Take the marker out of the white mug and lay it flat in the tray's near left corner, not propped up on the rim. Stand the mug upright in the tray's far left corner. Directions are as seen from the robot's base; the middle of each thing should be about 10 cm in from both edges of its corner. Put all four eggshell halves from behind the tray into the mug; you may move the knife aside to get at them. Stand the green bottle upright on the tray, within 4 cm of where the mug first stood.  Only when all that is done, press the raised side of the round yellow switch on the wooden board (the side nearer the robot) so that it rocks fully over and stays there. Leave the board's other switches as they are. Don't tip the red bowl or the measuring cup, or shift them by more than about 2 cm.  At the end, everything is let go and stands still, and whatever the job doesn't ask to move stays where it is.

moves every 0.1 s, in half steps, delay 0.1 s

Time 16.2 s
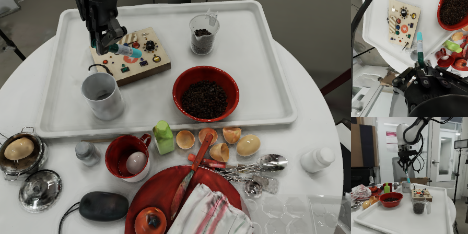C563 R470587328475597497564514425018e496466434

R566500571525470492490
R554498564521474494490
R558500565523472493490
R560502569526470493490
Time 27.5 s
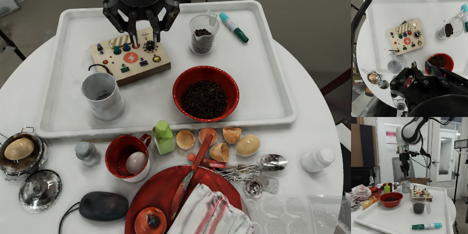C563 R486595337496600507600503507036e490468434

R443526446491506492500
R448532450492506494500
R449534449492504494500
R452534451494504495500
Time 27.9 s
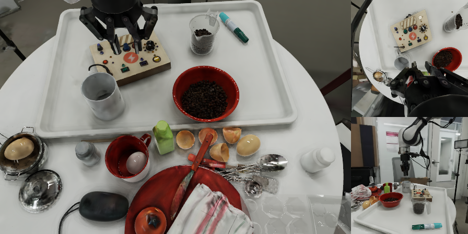C563 R478596332498600503600502503036e487471433

R457530455495502493500
R466530460497502495500
R473528463
R477528468
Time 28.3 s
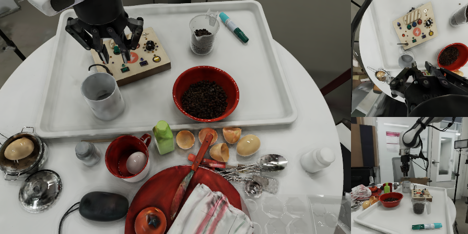C563 R473599329499600501600501501036e485475431

R480528471
R480526474
R479526475
R479524478
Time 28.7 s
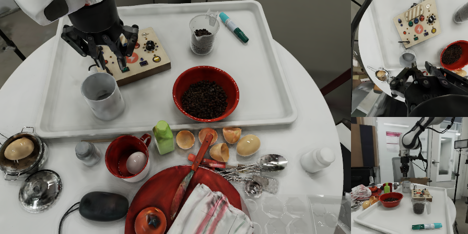C563 R471601326499600501600501501036e484478430

R482520481
R487518484
R490516487
R490514490
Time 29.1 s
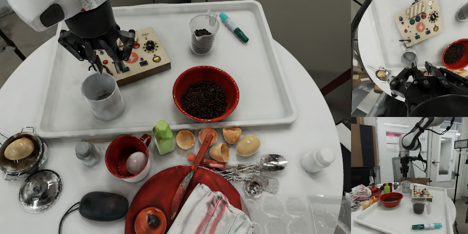C563 R470602325499600500600501501036e484479429

R492512491
R492512491
R493512492
R495508496
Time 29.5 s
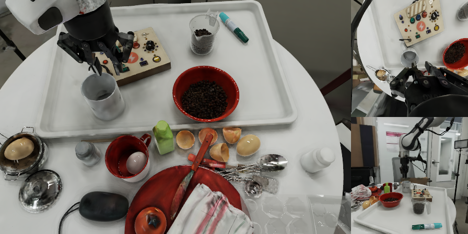C563 R469603324500600500600500501036e483481429

R497504497
hold
hold
R502496501
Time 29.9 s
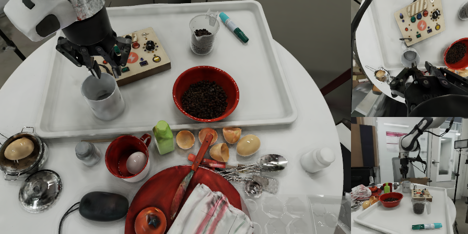C563 R468604324500600501600500501036e483482428

R503498503
R503498503
R503498503
R503498503
R503498503
R503498503
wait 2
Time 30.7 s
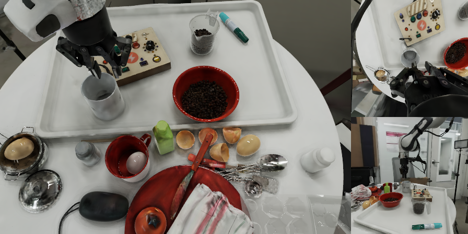C563 R469604324500600501600500501036e483483428

hold
R499498504
R500522503
R502546504
R503570503
R503588497
R503592490
R501590483493500502500
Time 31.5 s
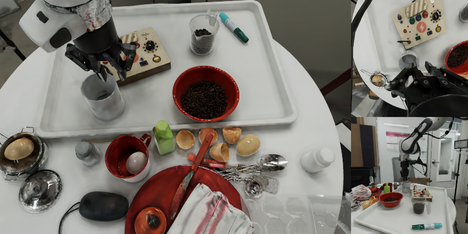C563 R470613327501600504600499502036e483486426

R498564478492502504500
R492538475492502504500
R490518474492502504500
R490508474493502505500
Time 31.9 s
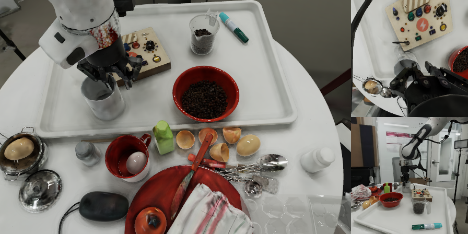C563 R471620327502600503600498502036e483490425

R490506477493502505464
R491508480495502503464
R493510484495500503467
R494512488497500503476
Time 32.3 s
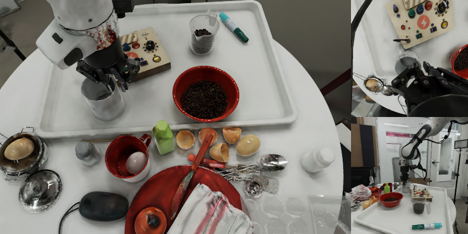C563 R470620325501600501600499501014e483491424

R497510495499500502486
R500506497500500500495
R502504501500500500495
R502504501500500500495
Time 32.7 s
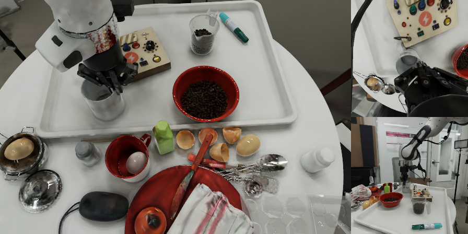C563 R470620324500600500600500501005e483491424

R502504501
R502504501
R502504501
R502504501
R502476501
R502448501
R503404503
R506358502
R539340509
R543364520
R573378533505500497495
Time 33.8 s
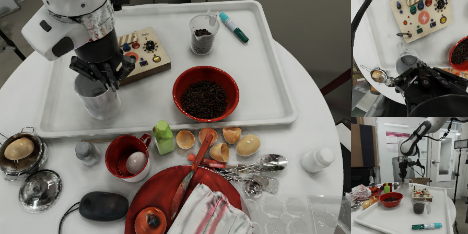C563 R471607320499600497600501502005e485486426

R590414542507502498495
R601438543508502496495
R607452543507502498495
R580456538505500497495
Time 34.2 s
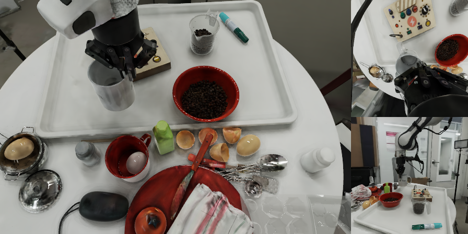C563 R485602322499600499600501501005e489480427

R575456535
R575454532
R584454529
R568454527
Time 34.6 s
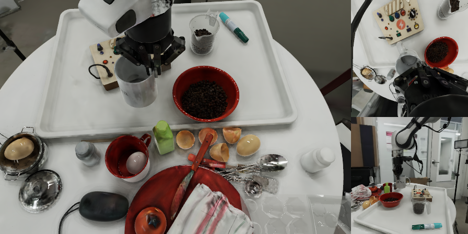C563 R496602323499600500600501502005e494478427

R574454526
R577454526
R587456526
R565456524
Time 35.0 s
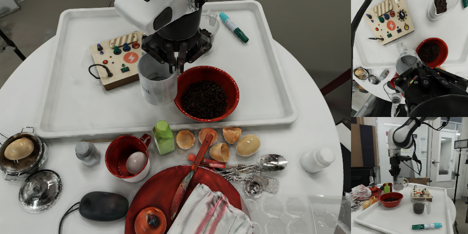C563 R508602324500600500600500502005e498476427

R570456525
R572456525
R582456525
R565456524
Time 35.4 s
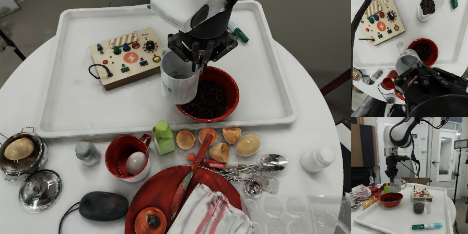C563 R519602325500600500600500502005e502476426

R568456524
R571456524
R581456524
R562456522
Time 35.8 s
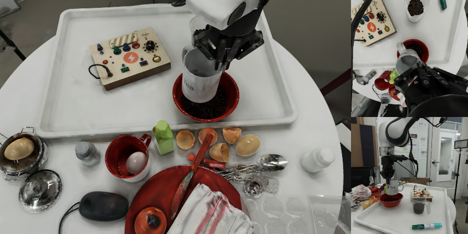C563 R531601326500600500600500502005e507476426

R566458523
R569458522
R579458520
R560458518
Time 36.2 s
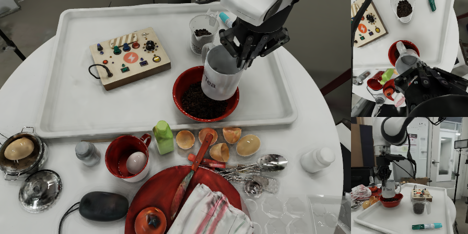C563 R543601328500600500600500501005e511476426

R564458516
R568460514
R580460513
R562462509
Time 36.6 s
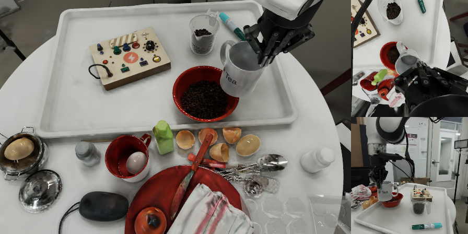C563 R554600330501600500600499501005e516476426

R565476509
R565490509
R566500507
R546526504
